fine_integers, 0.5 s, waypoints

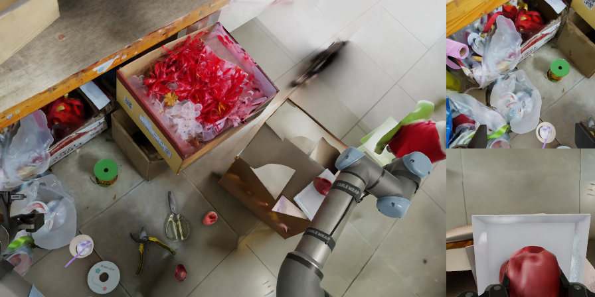R 424 -756 494, 0 1 -100, -58 81 0, 46. L 371 276 603, 48 0 -88, 1 -100 0, 87. Camera 157 17 1525, 38 -27 -89, -9 -96 25
42376,-75596,49398,-9581,29894,91,4571,37125,27607,60271,-30410,-200,-7825,8729

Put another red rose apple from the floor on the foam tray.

44765,-79092,41314,-9580,29898,93,515,37127,27607,60274,-30409,-200,-7825,8734
